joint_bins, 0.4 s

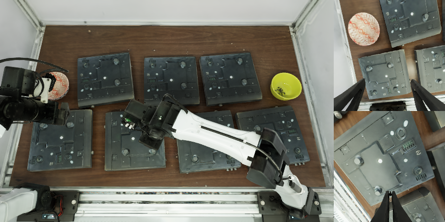R joints 65 132 119 -64 -1 0, 208 57 86, 8 19 -98, 91 -41 -1, 4. L joints -8 72 62 -61 0 0, 265 362 162, 32 -4 -95, -13 -99 0, 88. Camera -1 6 861, 36 0 -93, 0 -100 0

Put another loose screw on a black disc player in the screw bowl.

109 95 77 144 128 129 0 128 128 128 128 128 128 255
